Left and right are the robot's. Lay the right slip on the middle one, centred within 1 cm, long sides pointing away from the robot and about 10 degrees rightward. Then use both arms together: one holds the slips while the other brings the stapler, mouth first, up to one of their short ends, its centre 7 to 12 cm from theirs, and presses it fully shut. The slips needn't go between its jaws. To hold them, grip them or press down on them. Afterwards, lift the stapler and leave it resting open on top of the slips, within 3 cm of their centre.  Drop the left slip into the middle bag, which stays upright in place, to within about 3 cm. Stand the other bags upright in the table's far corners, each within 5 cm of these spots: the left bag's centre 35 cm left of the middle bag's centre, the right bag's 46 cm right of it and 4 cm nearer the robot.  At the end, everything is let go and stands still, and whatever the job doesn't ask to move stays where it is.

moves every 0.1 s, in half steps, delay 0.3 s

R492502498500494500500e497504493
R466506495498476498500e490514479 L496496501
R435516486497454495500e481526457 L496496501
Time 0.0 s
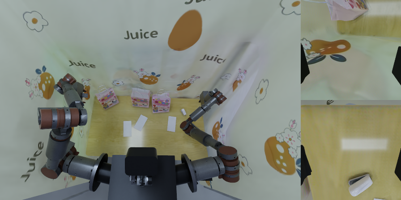C567 R608799365502600503499503400071e563768313 L382741360500596529498529404072e431635290

R405522476497434495500e472534439
R382530459493420496500e469538424
R365534441492412500500e470538412
R360532425491410504500e471534406
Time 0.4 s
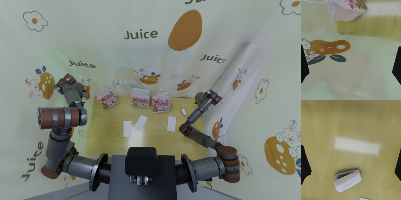C567 R598802362504600501524500403071e561772307 L382741360500596529498529404072e431635290

R363528416491412506500e473528406
R371520413494418509500e476520413
R389512417496430509500e480514422
R416508433496446507500e486508442
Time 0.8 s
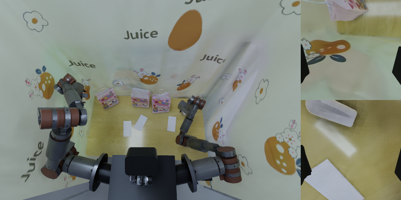C567 R570809348503600496579495439071e555779289 L382741360500596529498529404072e431635290

R451502461497468505500e491502467
R480498488499490504500e496500489
R494498501
R497496503
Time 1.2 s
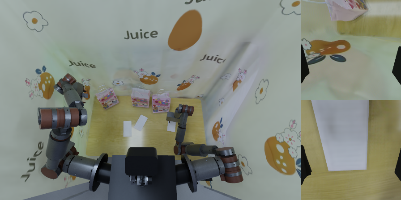C567 R550812333501600492598498480071e551782274 L382741360500596529498529404072e431635290

R497496503
R497498503
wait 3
R500512502500498498500
R498526502
R498530500499498496500e537520500
R498530500e548524506
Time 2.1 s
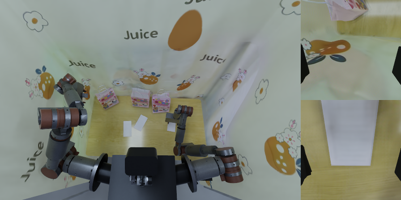C567 R547812331499600491599499484071e550783273 L382741360500596529498529404072e431635290

R502530502501498496500
R500530502
R498530500499498496500e536516506
R498530500e547518512
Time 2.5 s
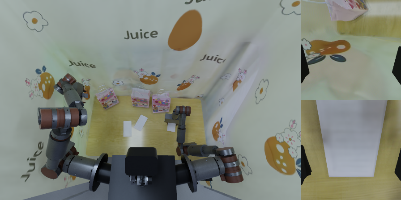C567 R547818332502600492599497486071e557786273 L382741360500596529498529404072e431635290

R502516502
R502504500
hold
hold
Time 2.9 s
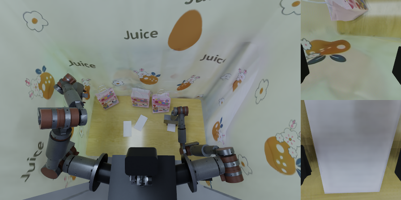C567 R546825332504600492599494486071e562789272 L382741360500596529498529404072e431635290

R498498479
R495498458
R496502472
R497502493e518506504
Re516504510
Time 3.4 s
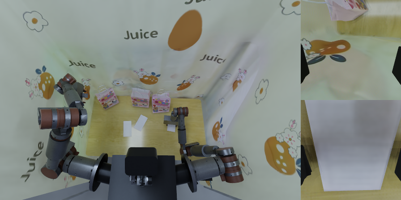C567 R546825331504600492599495487071e563789271 L382741360500596529498529404072e431635290

hold
hold
hold
hold
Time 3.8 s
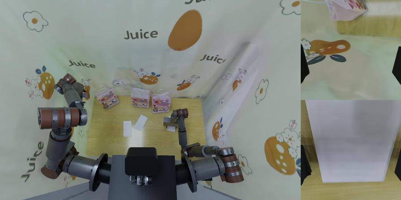C567 R545825327504600492599495486071e565790269 L382741360500596529498529404072e431635290

hold
R503504507
R505510515
R504508511
R502504502e529506516
R504500499e537508518
R512500501
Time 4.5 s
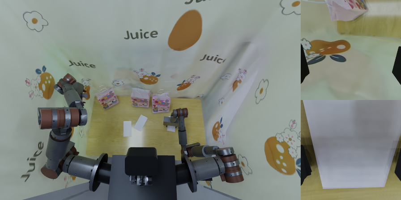C567 R546826328504600492599495486071e566790270 L382741360500596529498529404072e431635290

R510500500
R508500500
R506502499500500502500e525506507
R506504499501500506500e531508507
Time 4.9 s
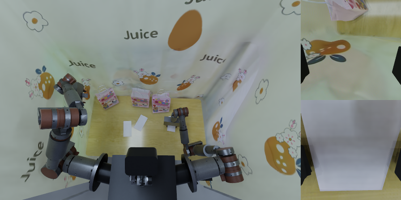C567 R546826328504600492599495487071e570791272 L382741360500596529498529404072e431635290

R508502502501500506500
R507504497501502506500
R504502499
Re511502504
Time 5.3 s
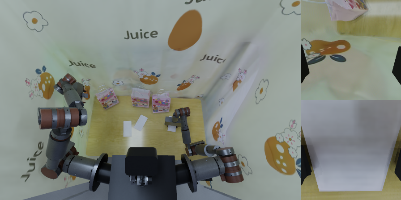C567 R548826328501600492599498487071e574793273 L382741360500596529498529404072e431635290

Re509500506
hold
hold
hold
